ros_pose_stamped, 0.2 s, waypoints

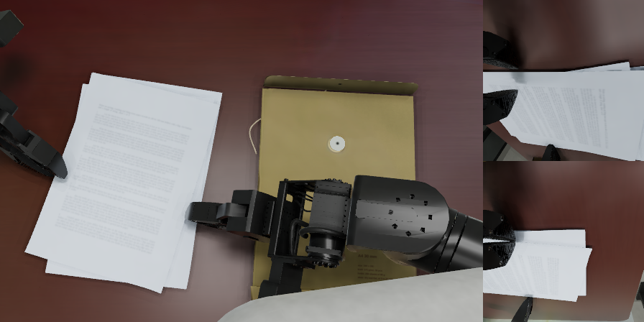R 271 153 15, 5 72 -69, 4 69 72, 0. L 311 366 21, -35 -55 -76, -13 -77 62, 28. Camera 145 63 875, 24 3 -97, 12 -99 0
right_pose: {position: {x: 0.2712, y: 0.1528, z: 0.0146}, orientation: {x: 0.028, y: 0.920, z: 0.391, w: 0.013}}
right_gripper: {position: 0.0000}
left_pose: {position: {x: 0.3113, y: 0.3655, z: 0.0207}, orientation: {x: 0.930, y: -0.120, z: -0.147, w: 0.315}}
left_gripper: {position: 0.0284}

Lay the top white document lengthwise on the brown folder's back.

left_pose: {position: {x: 0.3097, y: 0.3589, z: 0.0213}, orientation: {x: 0.929, y: -0.121, z: -0.148, w: 0.316}}
left_gripper: {position: 0.0296}
